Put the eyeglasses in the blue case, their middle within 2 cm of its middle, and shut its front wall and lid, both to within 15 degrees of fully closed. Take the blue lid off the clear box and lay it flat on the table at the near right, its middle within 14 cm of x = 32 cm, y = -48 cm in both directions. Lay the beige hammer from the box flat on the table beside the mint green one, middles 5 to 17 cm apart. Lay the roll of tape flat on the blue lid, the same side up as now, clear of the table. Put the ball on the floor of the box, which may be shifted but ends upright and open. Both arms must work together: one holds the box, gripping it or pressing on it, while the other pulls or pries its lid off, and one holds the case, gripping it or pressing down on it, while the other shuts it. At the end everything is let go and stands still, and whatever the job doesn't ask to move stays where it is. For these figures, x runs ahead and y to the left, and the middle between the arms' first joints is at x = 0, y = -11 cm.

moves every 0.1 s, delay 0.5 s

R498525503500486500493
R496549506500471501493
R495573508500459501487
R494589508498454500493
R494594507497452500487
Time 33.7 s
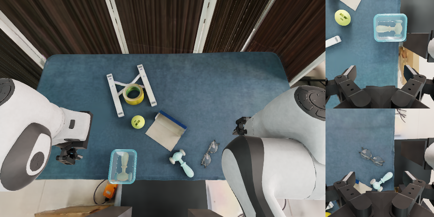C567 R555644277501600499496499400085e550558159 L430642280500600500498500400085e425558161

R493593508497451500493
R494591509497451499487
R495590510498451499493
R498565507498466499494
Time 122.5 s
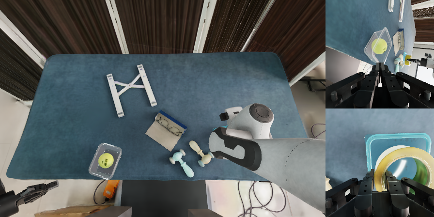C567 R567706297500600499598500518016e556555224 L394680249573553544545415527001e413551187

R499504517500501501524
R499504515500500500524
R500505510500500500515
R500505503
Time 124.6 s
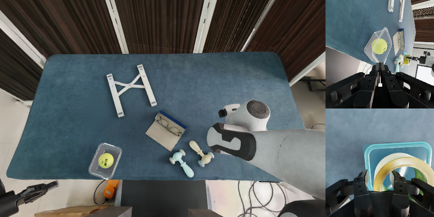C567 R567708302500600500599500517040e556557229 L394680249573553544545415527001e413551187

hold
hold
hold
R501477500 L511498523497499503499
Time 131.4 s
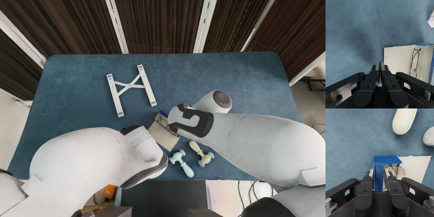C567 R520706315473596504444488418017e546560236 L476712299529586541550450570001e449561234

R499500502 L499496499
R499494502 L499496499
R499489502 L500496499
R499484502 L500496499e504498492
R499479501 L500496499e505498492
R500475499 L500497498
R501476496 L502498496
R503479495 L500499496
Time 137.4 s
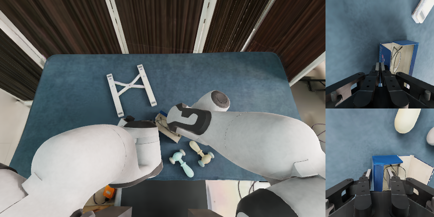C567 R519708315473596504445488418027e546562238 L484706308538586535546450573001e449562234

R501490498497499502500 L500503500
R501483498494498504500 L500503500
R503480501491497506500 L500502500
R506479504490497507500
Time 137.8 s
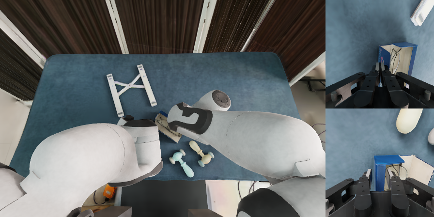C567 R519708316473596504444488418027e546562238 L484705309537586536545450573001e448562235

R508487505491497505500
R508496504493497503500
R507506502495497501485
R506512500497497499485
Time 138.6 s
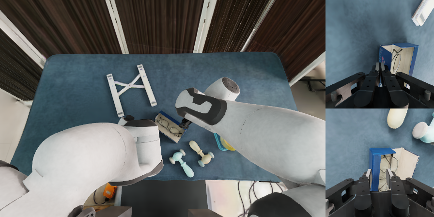C567 R518700316463593493448473419026e549560236 L484706309537586536546450574001e449562235

R506516504 L506494508
R506513505 L509492512
R506511506 L512492516
R506510506 L514493518
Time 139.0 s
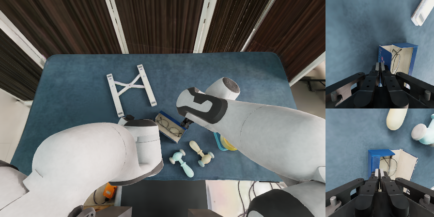C567 R518701315462592491450471419001e549561237 L484706310537586536546450573001e449562235

R506510505 L514496519
R506509504 L514498519
R504508503 L514501519
R503506501 L513503519
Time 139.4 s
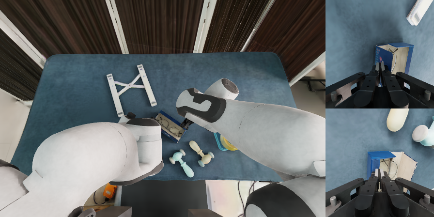C567 R518703315462592489450470419001e549562238 L486704312537586536546450573001e449562235

R504507503 L510505515
R505509505 L506507510
R507510507 L505508508
R507510509 L504510507
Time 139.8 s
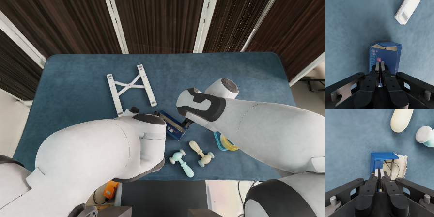C567 R519704316463592490450471418001e549563239 L490702318537586536546449573001e449563237

R507509509 L504509506
R507508510 L502510505
R507502510 L501510502
R507497510 L499509501
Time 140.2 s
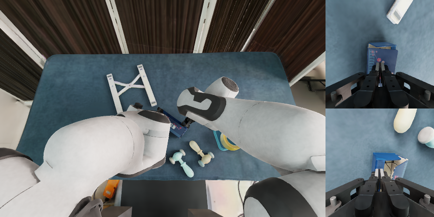C567 R520704317464593490451472418001e549563240 L493702322537586536546449573001e450565239

R504494507 L498509499
R500491504 L497508498
R498491500 L497508497
R497492498 L496508496
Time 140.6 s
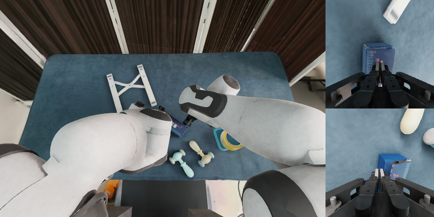C567 R523706319464593489451471418001e550564242 L495702324537585537545449573001e451566241

R497493497 L496507496
R497493496 L496507496
R498493497 L496507496
R499493498 L496507496
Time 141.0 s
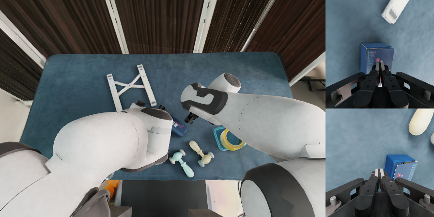C567 R525707322465593490450472418001e550566244 L495703325537585537545449573001e452567241

R499494498 L496507496
R500494498 L496507496
R500495498 L496507496
R500497498 L496507496
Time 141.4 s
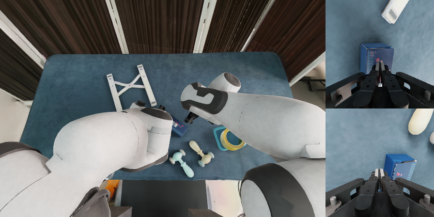C567 R524706322464593489451472418001e550566244 L495703325537585537545449573001e452567241

R501499497 L496507496
R501501497 L496507496
R500502496 L496507496
R500502497 L496507496
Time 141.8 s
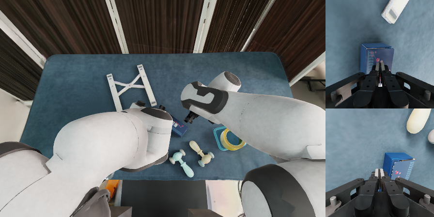C567 R524705322464593489451471418001e550565244 L495703325537585537545449573001e452567241

R500501498 L496507496
L496507496
L496507496
L496507496
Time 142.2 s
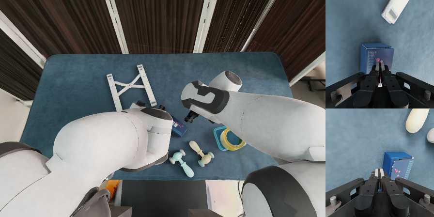C567 R524704322464593489450471418001e550565243 L495703325537585537545449573001e452567241

L496507496
L496507496
L496507496
L496507496
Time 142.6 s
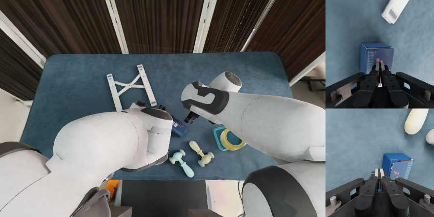C567 R524705322464593489450471418001e550565243 L495703325537585537545449573001e452567241

R505486502 L491493491
R510471503 L486478486
R514461504500501500516 L481467482499500501515
R515455503500501500516 L479455478500500500515
R514460502500500501540 L483448478501500499540
R512467501499500501538 L487446478502501498536
R510474500498500501540 L489449477502501497540
R509477500498500500540 L490454477501501497540
R506485501498500500540 L493465480500501497540
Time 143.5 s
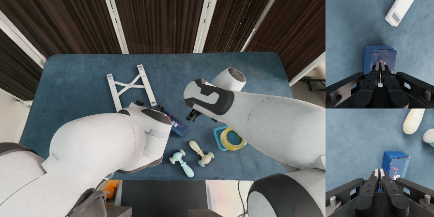C567 R526698323465593490450472418008e551563239 L492702324535587535546452574008e450565240

R503491502498500501533 L496475483500501497531
R501496502498499501522 L498482486500502497519
R501498502498499501510 L499486489500502497507
R501499502 L501487491500502497500
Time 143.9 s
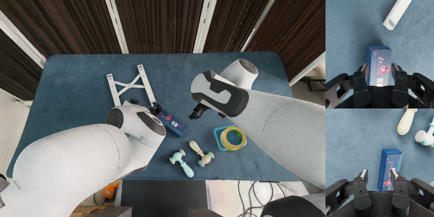C567 R530687323464593491450473418046e552559233 L488692321534587536546452574048e445559232

R501499503 L501486491500502497500
R500499504 L500486493500502497500
R499499504 L499487495
R498501504 L499490497
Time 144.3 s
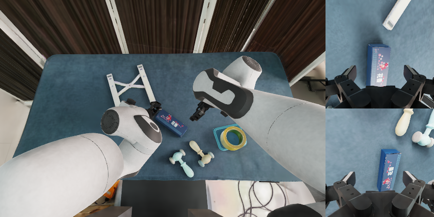C567 R531685323465593491449473418085e552558231 L487687319533587536546451574085e443556226

R498503503 L500495499
R498504502
R499504501 L501503501
R500503501 L501504502
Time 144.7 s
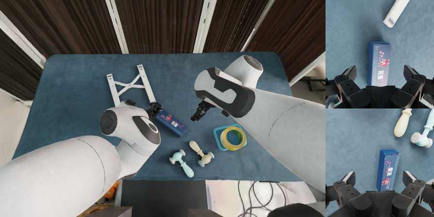C567 R532684323464593490449471419085e552558231 L487686317536587535547451574085e442556224

L501504502
L501503502
L501503502
L501504502
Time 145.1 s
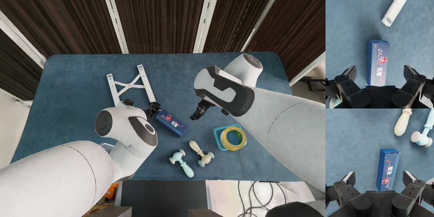C567 R531684324464593489450471418085e552558231 L487683316537586535546450573085e440554221

L501504502
L501503502
L502502503
L502500503
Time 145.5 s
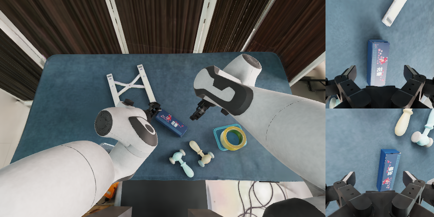C567 R531685324464593489450471419085e552558232 L487683316537586535546450573085e440554221

L502499504
L502498504
L502499503
L501500502
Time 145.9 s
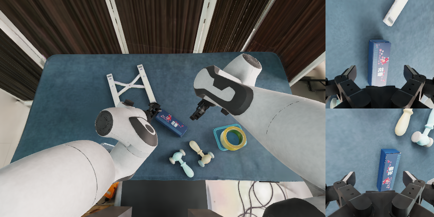C567 R531685324464593489450471418085e552558232 L486684316537586535546451574085e440554222

hold
hold
hold
hold
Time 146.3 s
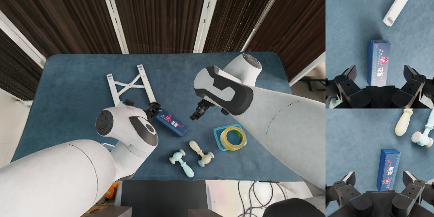C567 R531685324464593489450471418085e552558232 L487684316537586535546450574085e440555222

hold
hold
hold
hold
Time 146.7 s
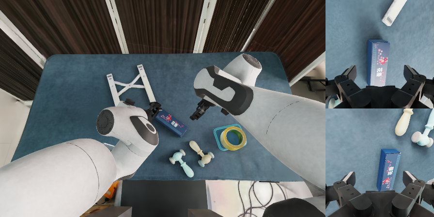C567 R531685324464593489450471418085e552558232 L487684317537586535546450574085e441555223

hold
hold
hold
hold
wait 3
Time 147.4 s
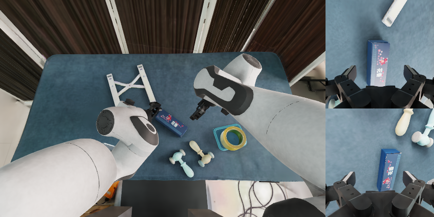C567 R531685324464593489450471418085e552558232 L487684317537586535546450574085e441555223

hold
hold
hold
hold
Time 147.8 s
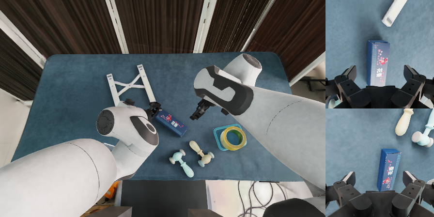C567 R531684324464593489450471418085e552558232 L487684317537586535546450574085e441555223

done
